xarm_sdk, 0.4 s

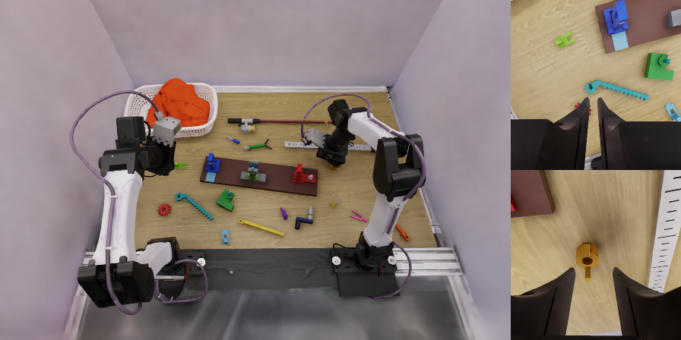R 361 -259 47, 6 13 -99, 97 -22 3, 42. L 250 293 211, 59 -25 -77, -40 -92 0, 10. Camera -183 49 938, 49 -1 -87, -1 -100 1
right.set_servo_cartesian([361.4, -258.7, 47.0, 178.3, -8.1, 77.3])
right.set_gripper_position(420)
left.set_servo_cartesian([249.5, 292.8, 211.2, 180.0, -40.1, -23.3])
left.set_gripper_position(99)

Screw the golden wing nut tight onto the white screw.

right.set_servo_cartesian([353.7, -263.6, 26.0, 180.2, -7.4, 77.0])
right.set_gripper_position(430)
left.set_servo_cartesian([249.7, 292.8, 211.2, 180.0, -40.1, -23.3])
left.set_gripper_position(103)
